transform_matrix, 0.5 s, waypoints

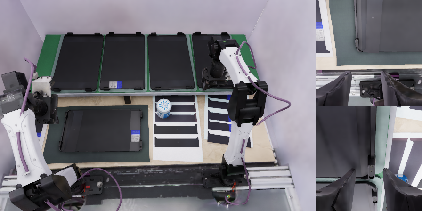R 400 -260 122, 2 -9 -100, -100 5 -2, 37. L 197 368 224, 42 -1 -91, -3 -100 -1, 41. Camera -180 19 963, 49 -6 -87, -6 -100 3
right matrix: -0.048 -0.999 0.020 0.400 -0.995 0.045 -0.094 -0.260 0.093 -0.024 -0.995 0.122; gripper: 0.037
left matrix: 0.905 -0.033 0.425 0.197 -0.033 -0.999 -0.007 0.368 0.425 -0.007 -0.905 0.224; gripper: 0.041

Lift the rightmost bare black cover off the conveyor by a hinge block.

right matrix: -0.044 -0.999 0.005 0.397 -0.994 0.043 -0.099 -0.261 0.099 -0.010 -0.995 0.120; gripper: 0.036
left matrix: 0.905 -0.029 0.424 0.196 -0.029 -1.000 -0.008 0.368 0.424 -0.005 -0.906 0.224; gripper: 0.040
